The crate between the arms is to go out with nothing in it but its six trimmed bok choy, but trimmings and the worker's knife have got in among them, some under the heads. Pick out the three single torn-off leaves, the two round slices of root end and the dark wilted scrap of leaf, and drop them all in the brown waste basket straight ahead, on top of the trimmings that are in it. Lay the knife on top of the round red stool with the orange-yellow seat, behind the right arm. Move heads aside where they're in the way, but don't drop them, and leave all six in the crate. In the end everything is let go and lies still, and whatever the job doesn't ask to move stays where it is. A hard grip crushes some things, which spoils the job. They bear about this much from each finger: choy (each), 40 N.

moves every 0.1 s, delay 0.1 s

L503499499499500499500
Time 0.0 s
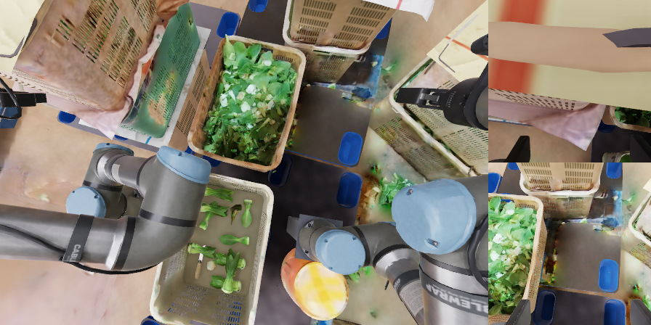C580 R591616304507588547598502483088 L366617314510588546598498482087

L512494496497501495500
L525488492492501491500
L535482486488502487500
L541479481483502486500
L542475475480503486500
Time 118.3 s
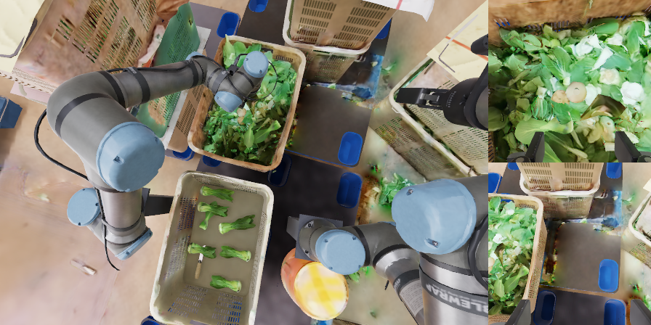C580 R591616304507588547598502483088 L490721363482597517540491591065

L482357520516498500500
L485398512512498500500
L477388505513497500500
L467375497514496501500
L472389496512497500500
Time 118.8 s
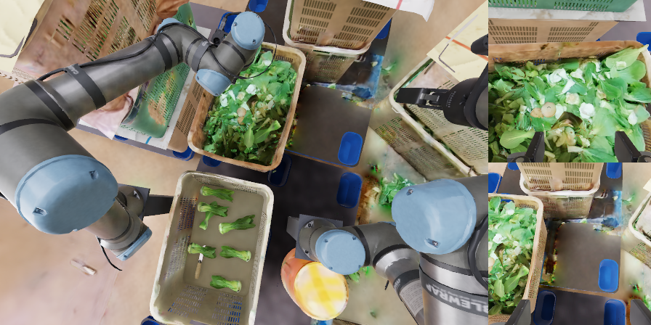C580 R591616304507588547598502483088 L481665368480591538537471588065

L470404490511497500500
L469416486510497500500
L467414485510497500500
L484462492504499500500
L496490498
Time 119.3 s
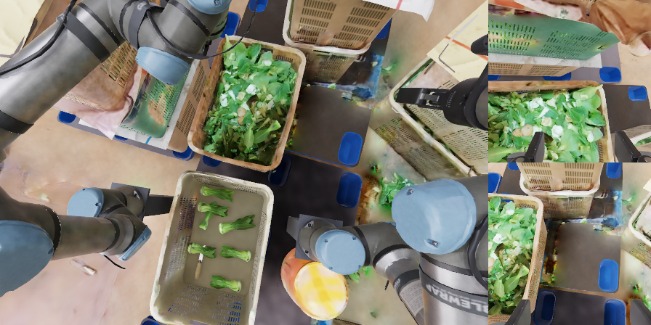C580 R591616304507588547598502483088 L469630363479585549534459585065

L499498500
hold
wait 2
R497503502
R488511509498500502500
R475523518496501505500
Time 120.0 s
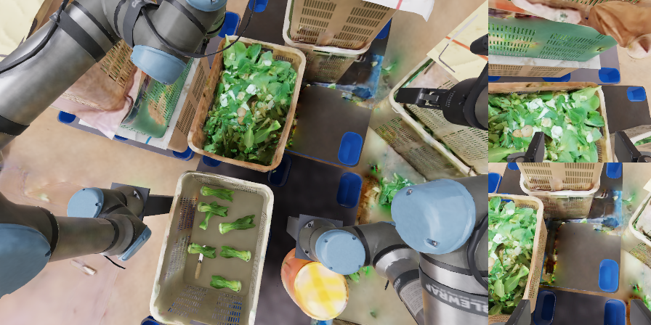C580 R590617305507588547598502483088 L469629363479585549534459585065

R460536526493501508500
R447548529490502509500
R434559528487503509500
R423569523485504509500
R415577515483505508500
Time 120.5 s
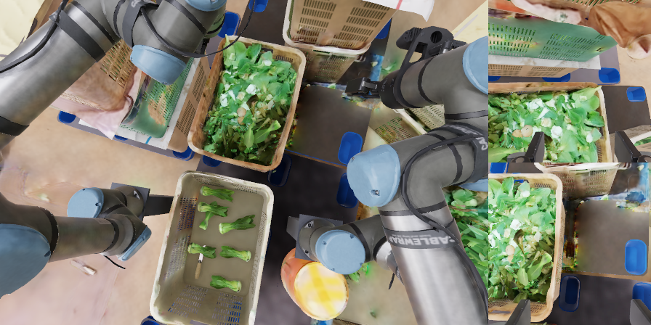C580 R564639317496595532597512478088 L469629363479585549534459585065

R410582504482505507500
R409586491480506505500
R411588477480507502500
R417588464479508499500
R426585453480509496500
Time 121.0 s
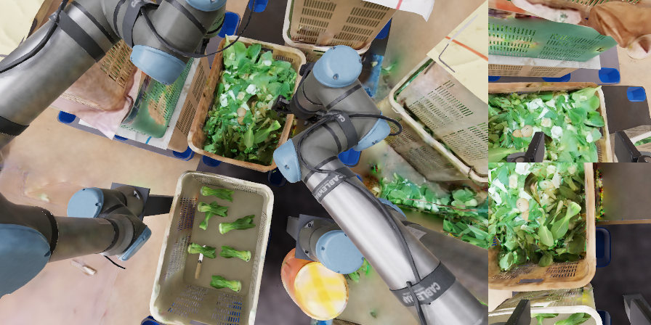C580 R524679311491600502593509464088 L469629363479585549534459585065

R437580445481509494500
R449574440483508491500
R460567439485507490500
R471558442488507489500
R480548447490506490500
